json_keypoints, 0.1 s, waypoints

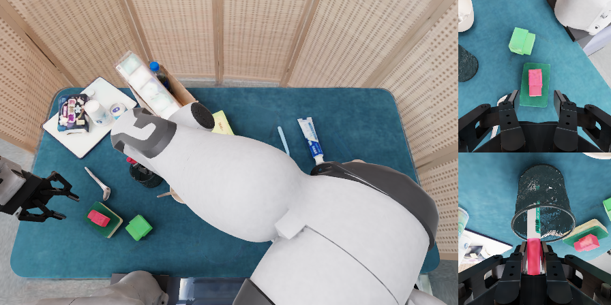R 386 271 133, -10 66 -75, -99 -15 0, 18. L 238 442 153, -21 -41 -89, -89 45 1, 46. Camera 151 -4 855, 36 0 -93, 4 -100 2
{"right": {"points": [398.0, 192.0, 222.3, 404.8, 273.9, 132.9, 367.7, 268.2, 132.7]}, "left": {"points": [263.5, 491.5, 259.7, 208.5, 456.6, 153.6, 267.2, 427.2, 153.2]}}

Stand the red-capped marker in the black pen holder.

{"right": {"points": [397.7, 192.0, 222.3, 411.7, 274.9, 132.9, 360.8, 267.3, 132.7]}, "left": {"points": [263.0, 491.0, 259.7, 208.1, 455.7, 153.8, 266.7, 426.3, 153.6]}}
